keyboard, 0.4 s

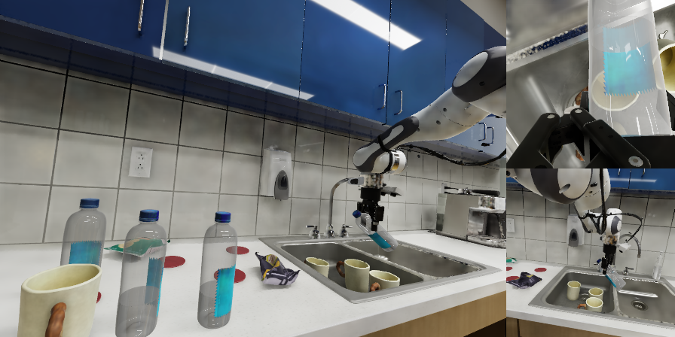R 491 151 859, -2 100 0, 6 0 -100, 67. Camera 271, -1 -6 100, 100 -8 0

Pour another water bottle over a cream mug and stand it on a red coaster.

> d11 f32 i1 l18 x40
